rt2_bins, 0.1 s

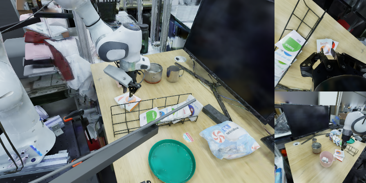R 436 70 95, -6 8 -100, -39 91 10, 38. Camera 202 -527 667, 33 68 -66, 90 -43 0

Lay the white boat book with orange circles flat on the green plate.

0 128 128 128 128 128 128 147
